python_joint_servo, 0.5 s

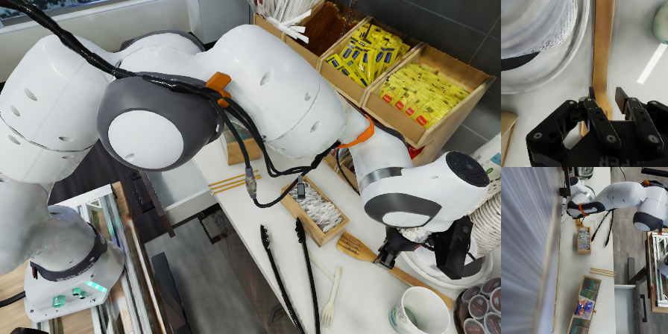R joints -16 45 -13 -87 11 130 -149, 631 -317 38, -2 -1 -100, -90 -44 2, 35. Camera 226 -392 708, 29 55 -78, 88 -47 0
arm.servo_j([-0.275, 0.787, -0.232, -1.510, 0.196, 2.272, -2.596])
arm.gripper.move(0.035)

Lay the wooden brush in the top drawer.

arm.servo_j([-0.313, 0.803, -0.197, -1.503, 0.192, 2.300, -2.590])
arm.gripper.move(0.034)
